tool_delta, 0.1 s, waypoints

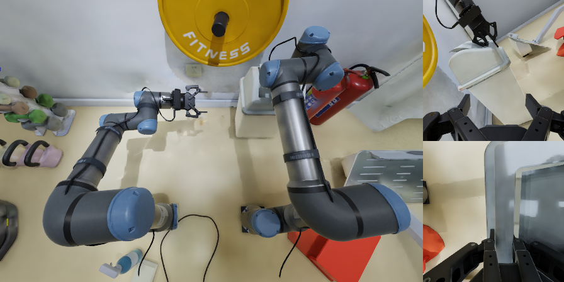R 321 626 445, 0 100 -10, 0 10 100, 22. L -10 641 460, 98 20 10, -1 52 -86, 88. Camera 1022, 1 93 37, 100 -1 0

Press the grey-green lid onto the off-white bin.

R499500500503500501478 L500500500500501500501
